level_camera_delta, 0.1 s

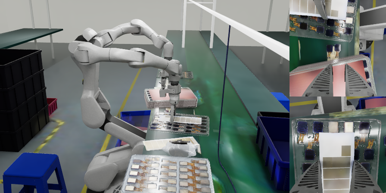R 190 792 1751, 0 100 0, 22 0 98, 99. L 165 691 2000, -1 100 0, -99 -1 11, 38. Camera 831, 0 34 94, 100 0 0

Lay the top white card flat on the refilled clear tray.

R499516501500500500494 L500500500500500500501
